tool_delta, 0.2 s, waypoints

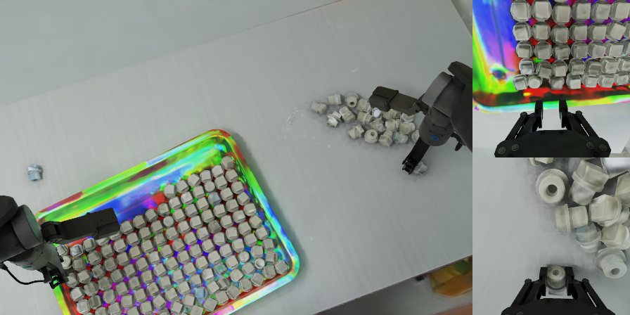R 366 1145 418, 2 100 -8, 64 5 76, 23. L -318 1066 188, 0 100 0, 42 0 -91, 21. Camera 1162, 0 94 35, 100 0 0

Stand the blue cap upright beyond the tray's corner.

R500500500500500500477 L500471489503500487499
